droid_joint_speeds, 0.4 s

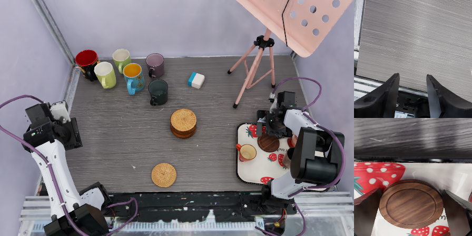R joints -12 88 47 -30 -1 -4, 280 -358 20, 33 -4 -94, -13 -99 0, 83. L joints 29 55 58 -64 7 12, 179 391 176, 48 13 -87, 27 -96 0, 38. Camera -172 10 951, 50 2 -86, -1 -100 -2

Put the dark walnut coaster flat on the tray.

[0.00, 0.00, 0.02, -0.01, -0.01, 0.00, 0.00, 0.00, 0.00, 0.00, 0.00, 0.00, 0.00, 0.56]
